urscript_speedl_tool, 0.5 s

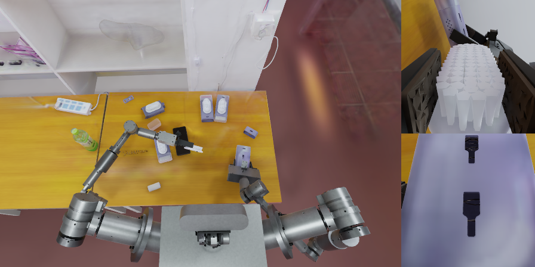R 206 1176 362, 12 71 70, 99 0 -17, 75. L -62 1090 431, 96 20 -20, 14 -95 -29, 33. Camera 1248, -1 91 41, 100 1 0

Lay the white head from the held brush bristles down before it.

speedl(in_tool([-0.058, 0.008, 0.057, -0.04, 0.00, 0.05]), a=5) # right
rq_move(21) # right
speedl(in_tool([-0.059, -0.008, 0.052, 0.08, 0.08, -1.04]), a=5) # left
rq_move(160) # left
